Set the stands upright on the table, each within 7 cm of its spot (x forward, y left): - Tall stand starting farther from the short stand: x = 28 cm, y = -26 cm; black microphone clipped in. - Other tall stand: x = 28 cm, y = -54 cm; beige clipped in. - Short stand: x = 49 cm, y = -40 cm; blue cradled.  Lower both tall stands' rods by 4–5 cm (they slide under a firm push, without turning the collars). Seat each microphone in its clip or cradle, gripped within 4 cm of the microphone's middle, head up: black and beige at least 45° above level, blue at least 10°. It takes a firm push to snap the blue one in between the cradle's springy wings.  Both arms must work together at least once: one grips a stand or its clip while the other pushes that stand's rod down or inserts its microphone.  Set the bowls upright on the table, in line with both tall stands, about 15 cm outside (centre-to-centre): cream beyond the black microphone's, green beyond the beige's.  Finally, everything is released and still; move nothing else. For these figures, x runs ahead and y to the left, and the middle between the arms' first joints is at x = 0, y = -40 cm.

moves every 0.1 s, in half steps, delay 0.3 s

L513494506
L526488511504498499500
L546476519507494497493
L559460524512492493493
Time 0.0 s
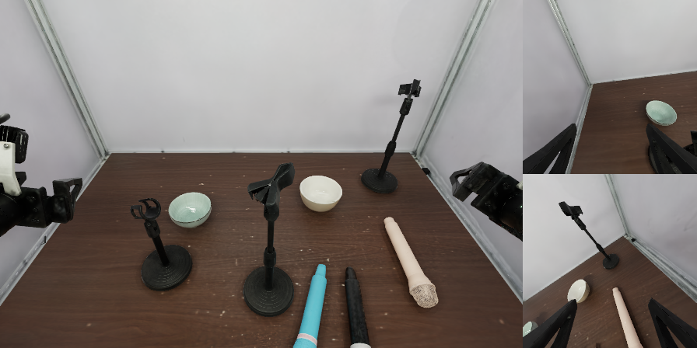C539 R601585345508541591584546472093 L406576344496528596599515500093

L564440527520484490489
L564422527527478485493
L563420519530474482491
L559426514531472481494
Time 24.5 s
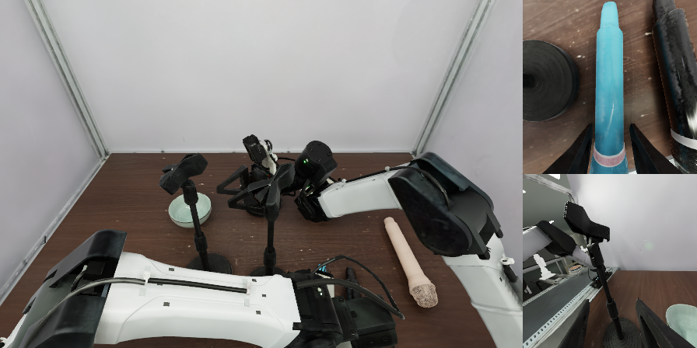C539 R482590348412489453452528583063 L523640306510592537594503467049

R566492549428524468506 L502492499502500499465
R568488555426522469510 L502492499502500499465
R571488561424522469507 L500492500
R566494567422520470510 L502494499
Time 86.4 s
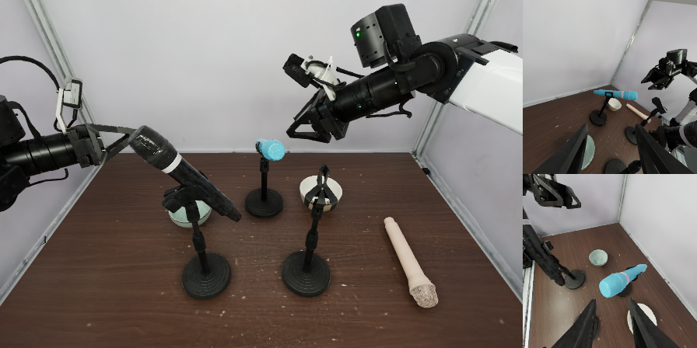C539 R517563367426558535539494592043 L439564365581506558555460426063

R546624581514536497500 L507474497509500501500
R535630568516538498500 L506474498511502500500
R526626563519540499500 L504478499509500501500
R511620551523540498500 L502484499507500502500
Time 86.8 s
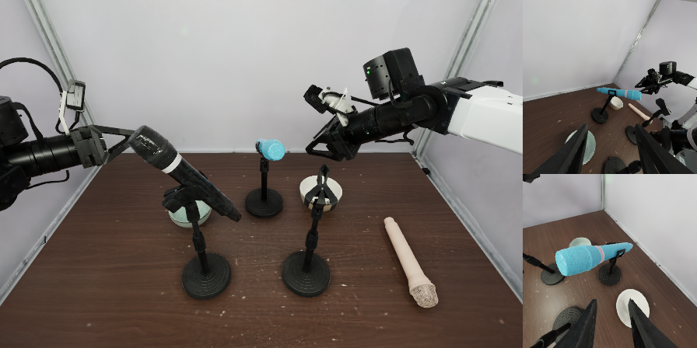C539 R528582376434561543551494586042 L439566366580508560557458430063

R499614543523540498500 L502488499
R484598532523534498500 L501494497
R480592525519530499500
R491562527515524499500
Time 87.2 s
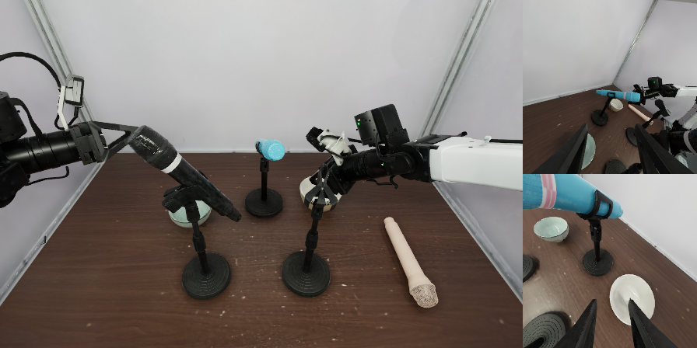C539 R533604379444563555563489577042 L440563366580507560557460428063

R501532530511520500500
R505512530509514501500
R506512526504510500500
R505518519502508499500
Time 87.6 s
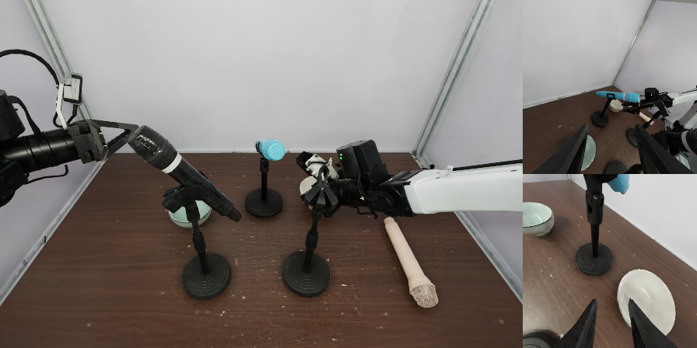C539 R530616378451560563570483570042 L440562365580506560557462428063

R506522517500508500500
R506522515499506498500
R504518511
R505508507
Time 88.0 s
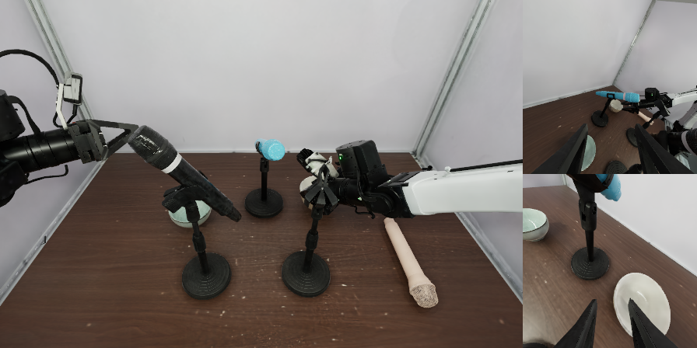C539 R530615380452557567572482567042 L440562365580506560557462428063

R502498506
R501494502
R499494503
R499494503
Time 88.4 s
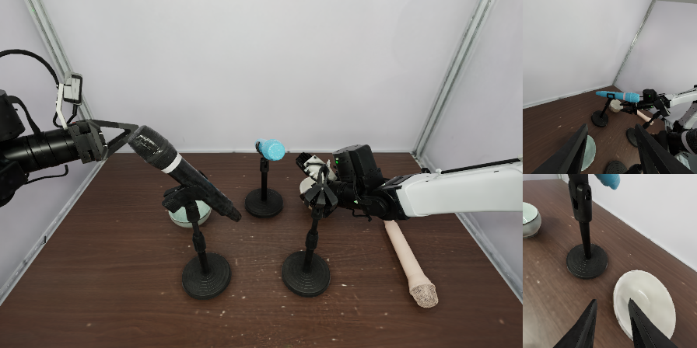C539 R530618381454558567573482566042 L440562365580506560557462428063

R498494501
R498494501
R498496501
R498496501
R498496501
R498496501
R499506509
R498518516
R497536525
R497554531
R496556529
R496546527
R493526520
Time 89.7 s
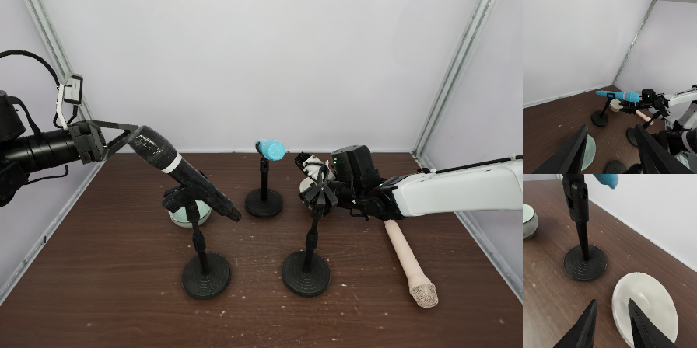C539 R530621383454558568574482565042 L440563365580507560557461428063

R491512516506496504500
R494504511505496502494
R495500508503496503494
R498502505503496501492
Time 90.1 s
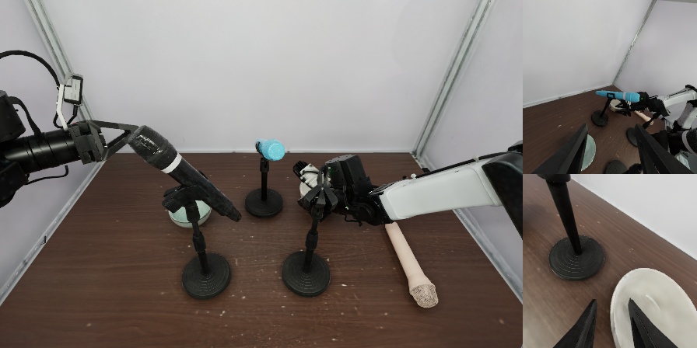C539 R530629386456559567574482565042 L440563365580507560557461428063

R500502504503496501495
R499506503500496500492
R498508501500496500495
R500508500499496498493
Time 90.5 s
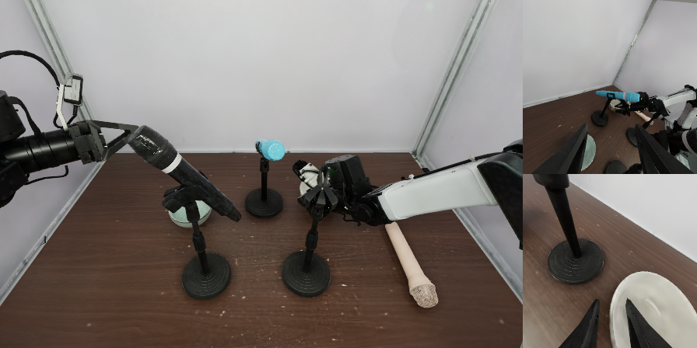C539 R529628387455558568574482564034 L440563365580507560557461428063

R498506501499498498495
R498502501500498500472
R499502498500500500475
R499502498500500500487
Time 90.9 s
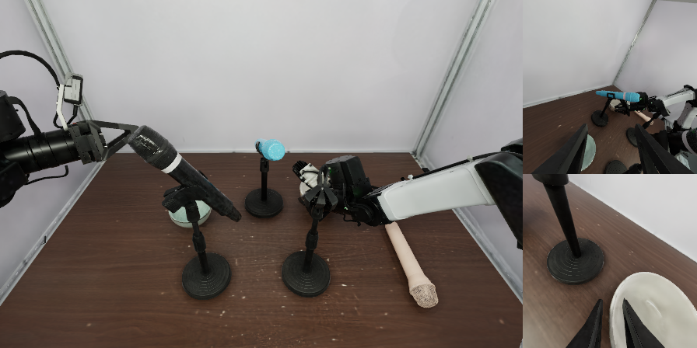C539 R529629387454558568574482565026 L440563365580507560557461428063

R501504497499500498489
R501504497499500498489
R501504497499500498489
R501488497
